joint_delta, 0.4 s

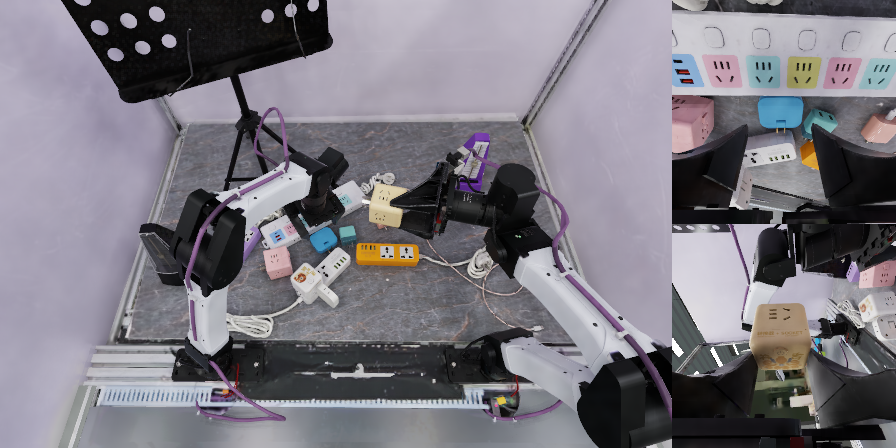R joints 13 62 41 14 -60 87, 225 -78 309, 28 96 -6, -7 -5 -100, 57. L joints -35 115 90 -58 -13 -68, 327 84 65, 21 12 -97, 56 -83 2, 75. Camera -108 15 850, 49 3 -87, 1 -100 -3

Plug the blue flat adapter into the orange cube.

R500500500502500500486 L499500492506502498501
